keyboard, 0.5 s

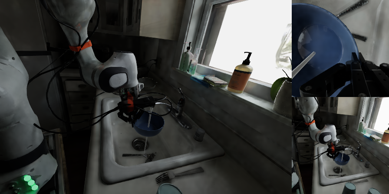R -22 387 493, 16 99 6, -92 17 -34, 5. Camera 441, 5 42 91, 99 -11 0

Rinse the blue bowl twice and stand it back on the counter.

> a2 r5 s10 j1 x5
